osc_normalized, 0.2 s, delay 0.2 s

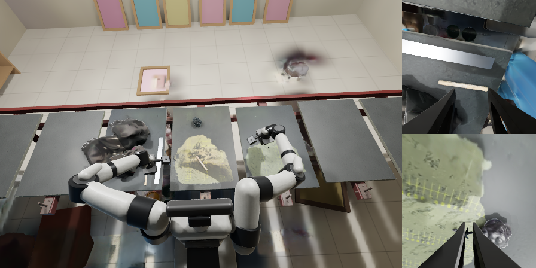R 498 -382 46, 0 -2 -100, 94 33 -1, 9. L 322 265 102, 0 0 -100, -98 -19 0, 39. Camera -131 -14 1196, 53 1 -85, -3 -100 -2

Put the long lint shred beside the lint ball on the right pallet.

[0.000, 0.011, -0.026, 0.001, -0.001, -0.003, 0.91, 0.000, 0.000, 0.000, 0.000, 0.000, 0.000, 0.12]
